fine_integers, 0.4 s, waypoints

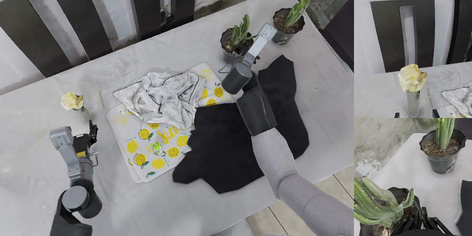R 615 -414 97, 56 -62 -55, -82 -51 -25, 8. L 560 228 143, 90 -13 -43, -15 -99 0, 61. Camera 194 68 973, 31 -14 -94, -42 -91 0
61520,-41361,9685,21610,-13914,13268,837,56037,22757,14279,25802,-1921,16381,6071

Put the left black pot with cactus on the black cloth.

60876,-40845,10485,21601,-13915,13230,2172,60090,21996,12279,25816,-1891,16394,6124
